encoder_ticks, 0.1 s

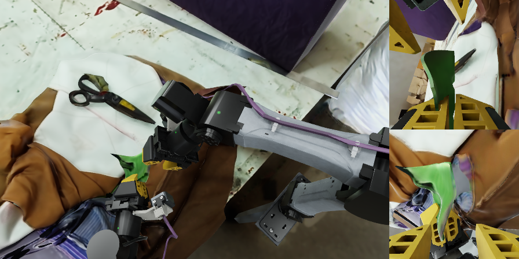R joints 18 86 73 -47 -31 69, 315 -37 192, 23 62 -75, -60 -51 -61, 39. L joints -22 79 26 39 25 74, 329 26 161, 66 -71 -22, -42 -10 -90, 2. Camera 152 3 759, 26 -26 -93, -71 -71 0
2252,3032,2875,1509,1694,2838,39,1800,2946,2340,2489,2330,2889,2

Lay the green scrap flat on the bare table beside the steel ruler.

2183,2961,2898,1444,1657,2820,40,1800,2946,2340,2489,2330,2889,0
